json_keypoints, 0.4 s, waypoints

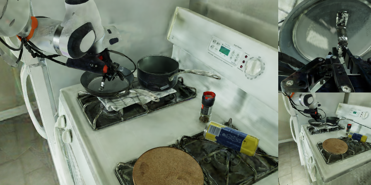R 634 345 89, 31 16 -94, -44 90 1, 17. Camera 216 -362 594, 51 63 -58, 78 -63 0
{"arm": {"points": [596.7, 324.9, 201.2, 642.2, 328.1, 88.7, 626.0, 361.1, 89.1]}}

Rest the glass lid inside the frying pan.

{"arm": {"points": [597.1, 325.9, 201.3, 639.4, 333.8, 88.7, 628.9, 355.3, 88.8]}}
